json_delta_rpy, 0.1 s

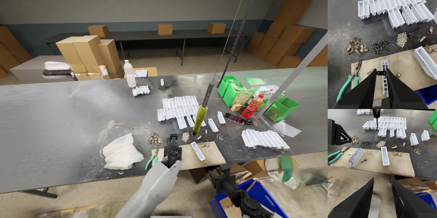R 340 -206 146, 79 21 -58, 25 -97 0, 42. L 486 8 118, 65 -5 -76, -8 -100 -1, 24. Base. Camera 156 61 804, 71 0 -70, 0 -100 0

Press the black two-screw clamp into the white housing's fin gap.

{"right": {"grip": 0.49}, "left": {"position": {"x": -7.0, "y": -0.5, "z": -5.0}, "rotation": {"roll": 0.1, "pitch": 0.6, "yaw": 2.2}, "grip": 0.00}}
